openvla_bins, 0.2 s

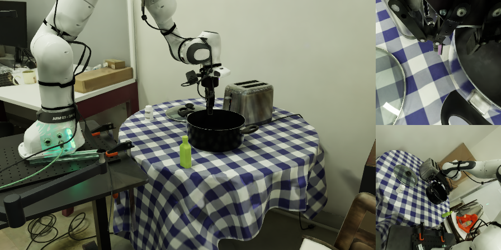R 97 -64 1511, 0 93 38, 8 38 -92, 46. Camera 609, 0 -93 -38

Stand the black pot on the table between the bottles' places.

128 128 128 128 128 128 122
